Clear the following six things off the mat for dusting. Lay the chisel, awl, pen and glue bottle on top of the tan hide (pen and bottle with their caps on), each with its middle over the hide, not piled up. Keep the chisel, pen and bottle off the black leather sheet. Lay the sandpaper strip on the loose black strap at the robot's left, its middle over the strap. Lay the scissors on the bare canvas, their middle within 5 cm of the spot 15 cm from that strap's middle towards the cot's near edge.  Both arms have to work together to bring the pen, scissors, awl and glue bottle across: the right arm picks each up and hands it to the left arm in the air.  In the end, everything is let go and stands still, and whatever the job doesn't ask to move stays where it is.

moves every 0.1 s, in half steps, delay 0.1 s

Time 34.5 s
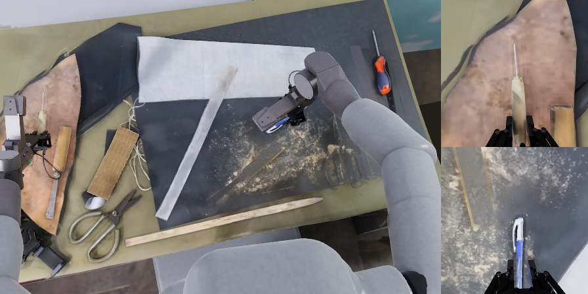C577 R546825345488599493446500584019e578707293 L379816331497584555600503502019e407709235

R500510498 L496512499
R501506496 L496504499
R503502495500500500482e505502497 L496498499500500502515
R503502495500500500482 L498498500500500502515
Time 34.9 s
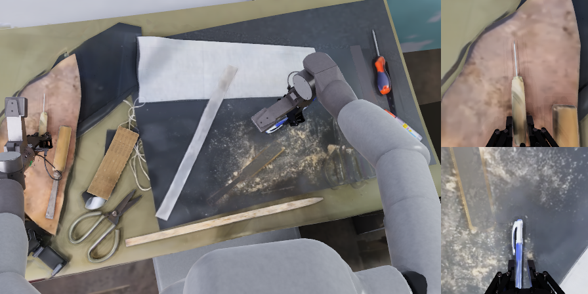C577 R546826345488599493446500584013e576708292 L379818330497584554600503502020e409710237

R503500495498500500491 L498500500500500500512
R502500499498500500494 L495502497
R500500500500500500494
R500500502500500500494
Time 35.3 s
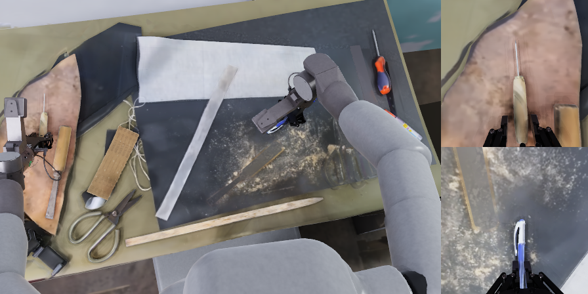C577 R546826344488599492446500584007e577708292 L379818330496584554600503502033e408710237

hold
hold
hold
hold
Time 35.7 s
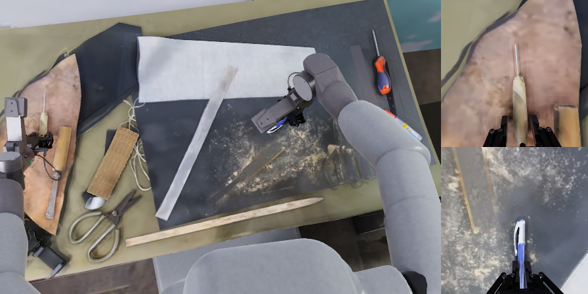C577 R546826344488599492446500584007e578707292 L379818330496584554600503502033e408710236

hold
R500472500 L501474496
R500444500 L500446490
R477414501501508504494 L525422481502500499500
R460402496499518506494 L555412476503500495500
R440424492493538511494 L602438477505500489500
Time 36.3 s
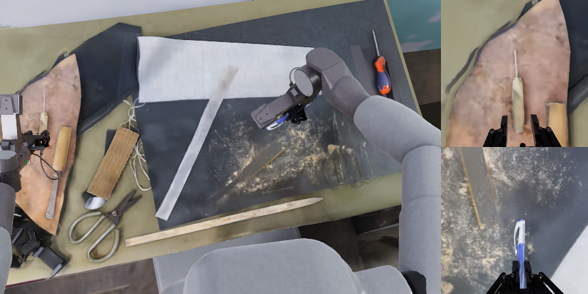C577 R545815343488599492451501587007e588703293 L382807329496584555600503503033e401706227

R436450493490556514494 L621468478507496487500
R432472485488564516494 L638490474506496485500
R430482483488564516494 L634490475506496485500
R429486481488564516494 L633486479508496485500
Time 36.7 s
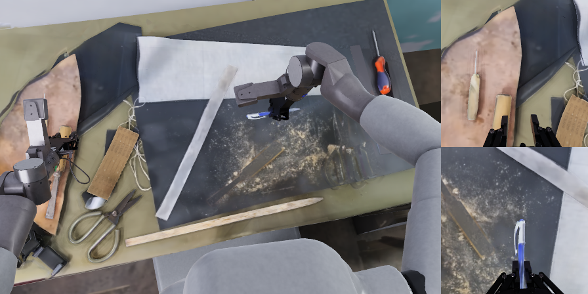C577 R532805342476597493489505599007e593703291 L405799325501581559600494507033e398705217

R427486480488564516494e493548461 L635486479508496485500e526534467
R423486477486564515494e487556454 L639488478506496485500e532542471
R421488477486564517494 L637488478506494483500
R423488477488564516494 L637488480508496483500
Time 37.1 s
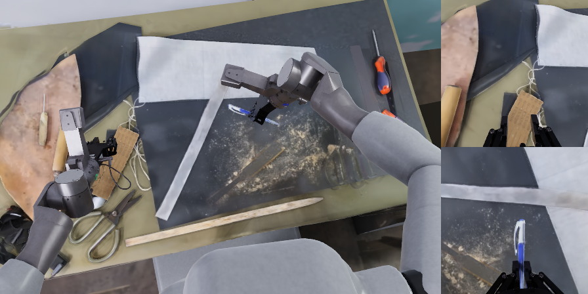C577 R519802340466594500536513592007e592712284 L430796322505577563598485510033e403711211

R423486477488564516494 L635488479506496485500
R420486472486564517494 L635490477506496485500
R422486475485566519494 L637486478506496483500
R422488475485564519494 L638488476506494485500
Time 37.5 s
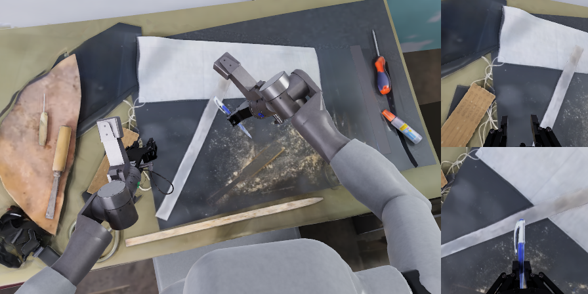C577 R506799338460591511572523565007e581725270 L456793319510573568596475513033e411719209

R422488473485564519494 L637488478506494485500e571548486
R436490476488550516494 L631496485506496485500e577546490
R449492479490536514494e436506450 L621504492506496485500
R475494492496520507494e485502484 L590524512502498492500
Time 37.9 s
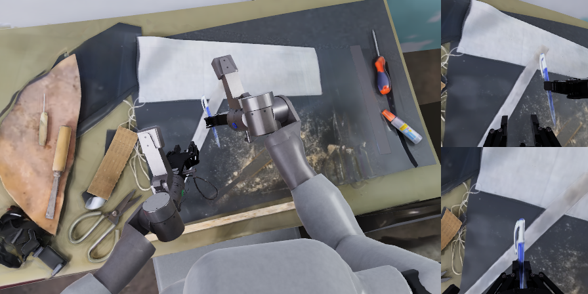C577 R493797335458588521588535531007e561732253 L482791317514568572593466514033e424727209

R493498496 L563538528
L535542543
L524540547
Re516500510 L508526527
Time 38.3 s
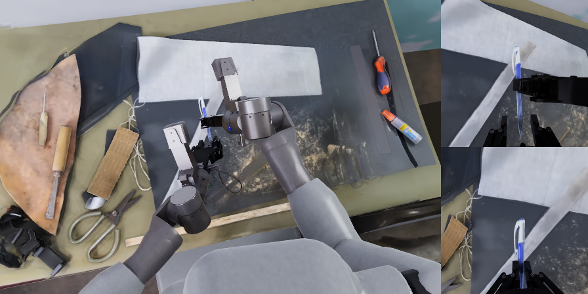C577 R491797334457588522589537525007e559732251 L494797322515567572592463515033e434732214

Re516500510 L502508509
R503498503 L500502500500500500467
R500496502 L500500500500500498467
R496498499 L498500500500500500479
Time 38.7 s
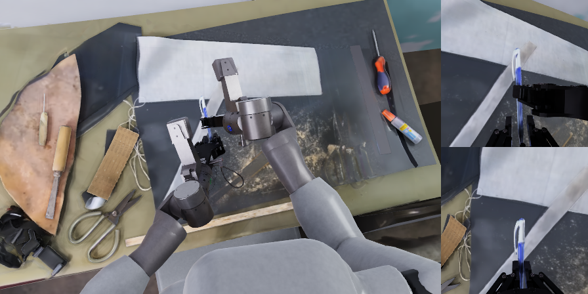C577 R492797334457588522589537526007e561732252 L495799325515567572592463515014e437732217

Re514498512 L498502500500498500494
Re514498512 L498502500500498500494
L500502500498500500494
hold
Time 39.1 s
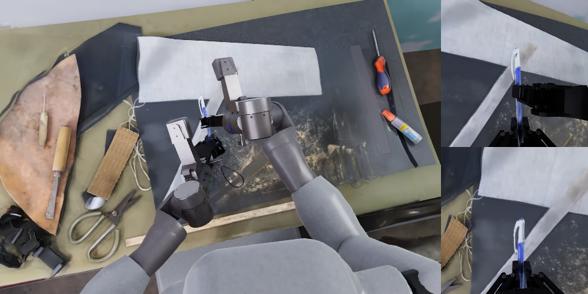C577 R491796335457587523589537526007e562732253 L494799325515567572592463515007e437732217

hold
hold
hold
hold
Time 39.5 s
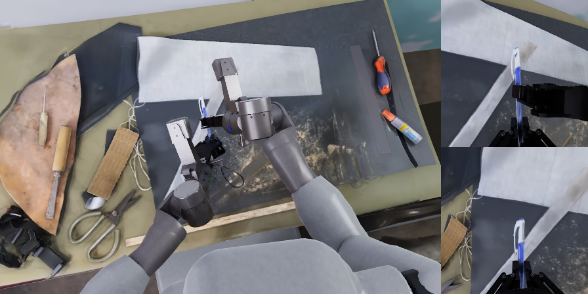C577 R491797334457588522589537525007e563732253 L495799325515568572592463515007e437732217

hold
hold
R500498500500500500526
R500498500500500500526
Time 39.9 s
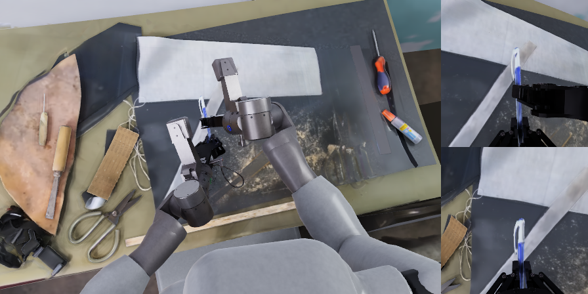C577 R491797334457588522589537525009e563732253 L494800325515568572592463515007e437732217

R513474497500500500520
R525452490e525504492
R564448491502496499515e560504490 L476498496
R605462491504490493515 L450498494
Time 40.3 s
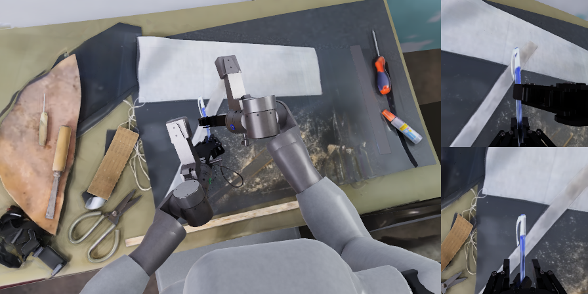C577 R494790333456587521589538526033e567732252 L494799325515568572592463515007e436732217

R634490500505490489510 L407500486499502504494
R639510505507488489500 L388500477496506507494
R647522505508484485500 L374500469492508515494
R649522505508484485500 L375498465492510517494
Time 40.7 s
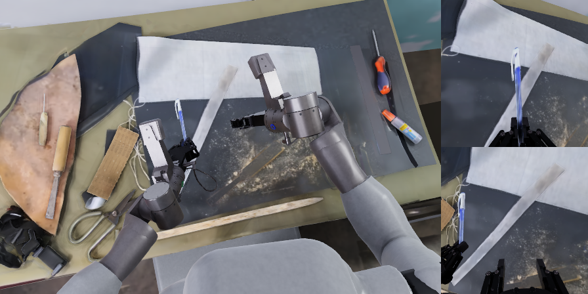C577 R517788332458588520587533536045e588729252 L476799322515570570593467513007e424727212

R647522505506484485500e642422524 L375496465490512516494
R649522505506484485500e632410524 L373496463490512516494
R650520508506484483500 L374494467492510517494e440448469
R652520508506484483500 L375496465489510518494e447446471
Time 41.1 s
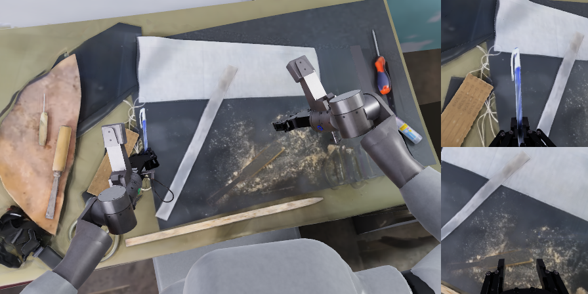C577 R544791333462590519584526547045e614715256 L451799315512576564597478507007e409717207

R647520505506484485500 L376500462489512518494
R649520503506484485500 L373498463490512516494
R647520503505484487500 L371502463489510518494
R650522501505486487500 L369502464489510518494
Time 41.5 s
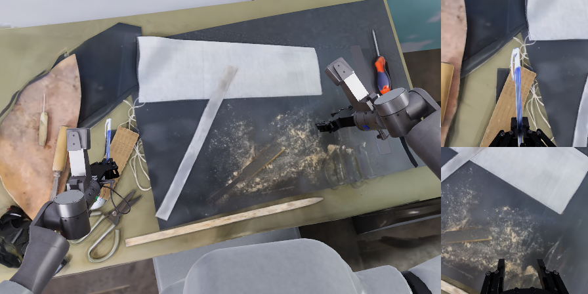C577 R570794334466592519579517559045e628700257 L427799308509582557599489500007e399705203

R650522501506486485500 L370500466489512518494
R648520501504486484500 L368500466491512518494
R646518502503486486500 L371502464491510518494
R645518504505486487500 L371504463489510518494
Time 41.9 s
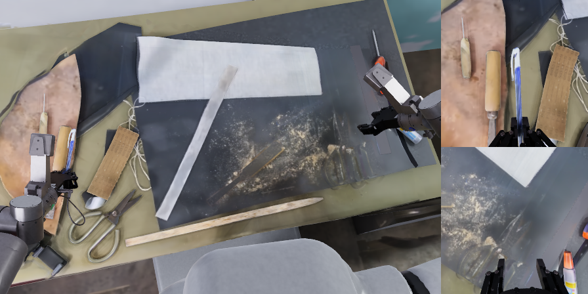C577 R598798335471594519573509568045e633691257 L402799301503586551600501492007e392695202

R645520506505486487500 L375504465489510518494
R641522505505486487500 L376502468490510516494
R598532511504492493500 L403502474493508513494
R555544511e470552515 L426500482495504511494
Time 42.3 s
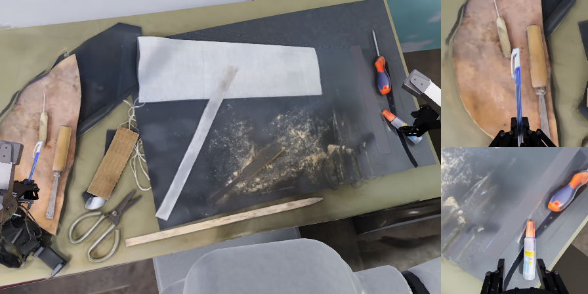C577 R624802336476595520565501576045e633690258 L378800294497589545598511484007e390689202

R516530510e477540509 L467502490
R502510507 L489500495
R501498504
hold
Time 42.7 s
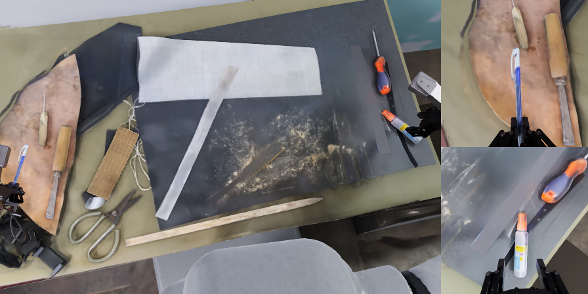C577 R628807337476595520565501576045e629696260 L372800293495590544597514483007e389688202

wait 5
R496530507503502497500 L502516500500496500494
R493558513506504493500 L504530501500492498494
R482576514505506495500 L508544500500488498494
R483574519507506496500 L506548499502486499494
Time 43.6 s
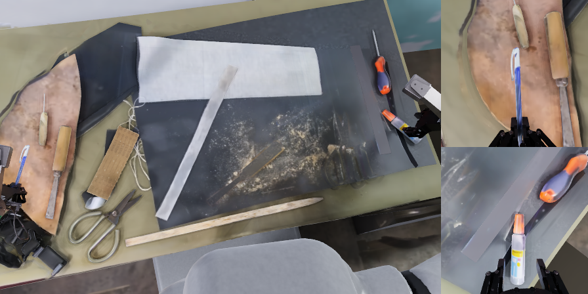C577 R628814338480595523566496575045e626700261 L372803293493590544598514486007e390691203

R486554515505504497500 L507542498502490499494
R489536510 L503534497
R496520509 L500526498
R496514507 L502524499
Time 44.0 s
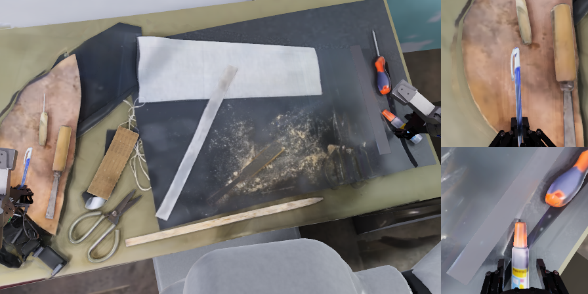C577 R626824341482595526567493573045e618708265 L373810293491589545599514491007e393696204

R497506505 L501514502
R499502504 L500506502
R500500502500500500464 L499500504500500500514
R498500500500500500464 L500500502500500500514
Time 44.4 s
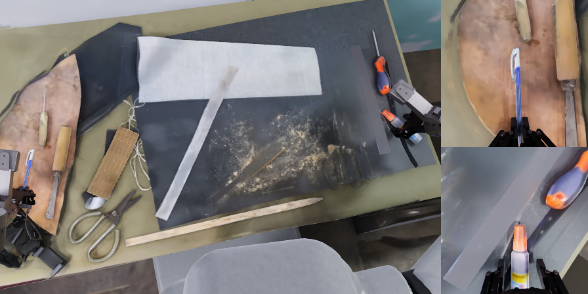C577 R626825341482595526568493573040e616709267 L373813293491589545599514491007e394698205

R498500500500500500475 L501500502500500500512
R500500500500500500486
R500500500500500500486
R500500500500500500486
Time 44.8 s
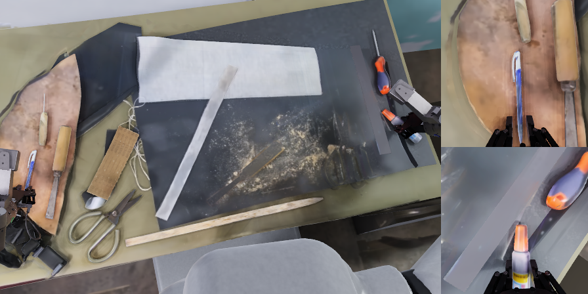C577 R625825341482595526568493573024e617708266 L373813293492589545599514491020e393697205

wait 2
R500472500 L499478496
R500444500 L499456494
R473416500500500502490 L516428492500500498528
R446404495499502504490 L539412493500498498528
R401430494500506508490 L577436504506498493519
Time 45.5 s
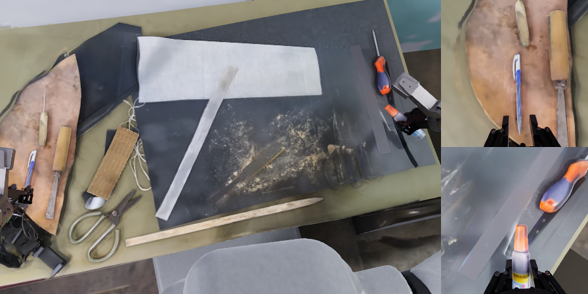C577 R622813342482595526569494572024e625702261 L375803292491589544599513493037e391691202

R379464491497512512490 L605468515509496488500
R357486486496512516490 L622490515508494483500
R358488492499512514490 L623492520508494483500
R356490492496514516490e470552480 L624494522510494484500
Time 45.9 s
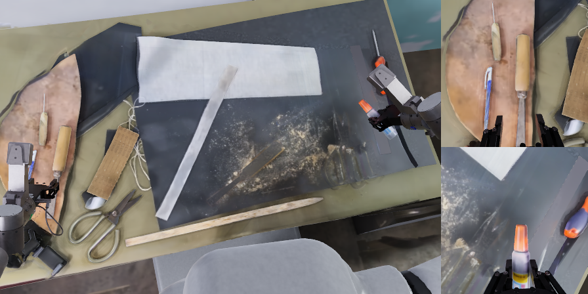C577 R599806340477594526576500565024e628700256 L394796295496587549600506498048e390688199

R354488491496514516490e460560480 L624494522510494484500
R355486494498514516490 L625494520510494484500
R355486494498514516490 L624492522511494482500
R357486494498516516490 L625492520509492482500e539562493
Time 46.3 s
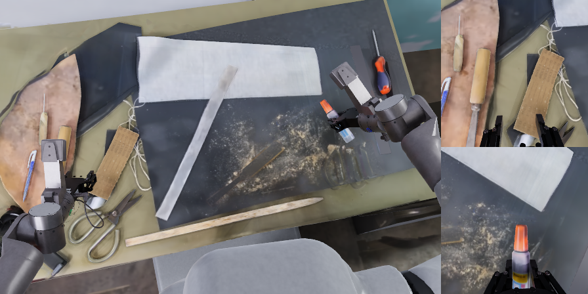C577 R572804339472592526582509556024e620711253 L417794300502583555600496503048e394696199

R353486493498516518490 L623494520508492483500e545566494
R353486493498514518490 L623494520510492484500
R355486494498514516490 L623492520510492484500
R356482498498516516490 L623494518509494482500
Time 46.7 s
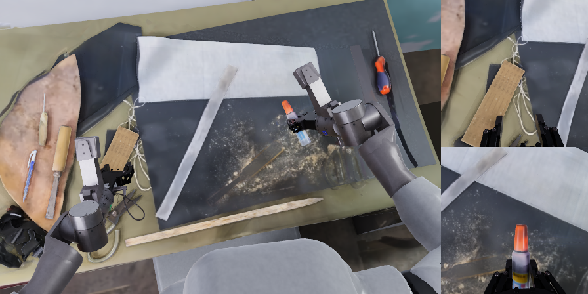C577 R545802337466590528587518546024e606723251 L440793304506579561599486508048e402709199

R354482498498516518490 L623492520509494482500
R354482498498516518490 L620492521510492484500
R357484494496516516490 L622492521510492484500
R362484493496516516490 L620494521508492483500
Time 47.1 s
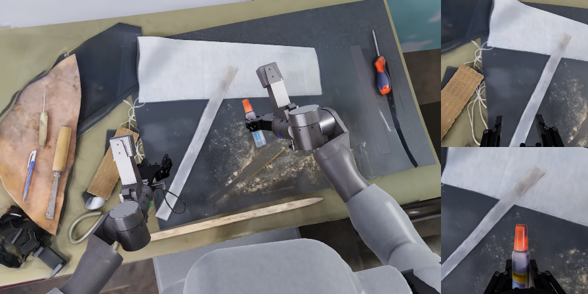C577 R518800336461587531589527536024e586731249 L464791309511573567596474512048e414720201

R363486496496516516490 L618494522508492483500
R394490497497512512490 L602504529507494487500e581542515
R420490497498508510490 L587514531507496489500e577536521
R465494502e492498515 L561530537501496494500
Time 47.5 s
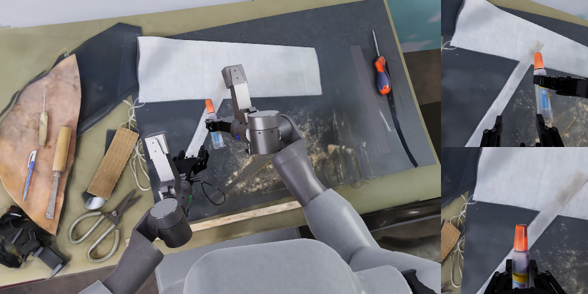C577 R494798335456584533589536527024e568733247 L485791314515568572592465514048e428729205

R487498501e514498520 L543538541
R507500506 L528534546
R503500503 L521534542
L508522525
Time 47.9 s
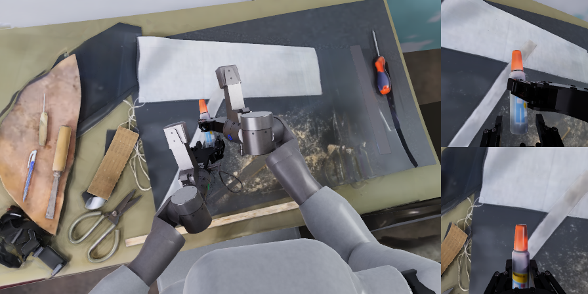C577 R491797335456583533589537525024e568733249 L494798322515568572592463515048e438733212

Re510498511 L502506509
Re513498513 L500500502500500500462
L500498500500500498462
L500498500500500498474
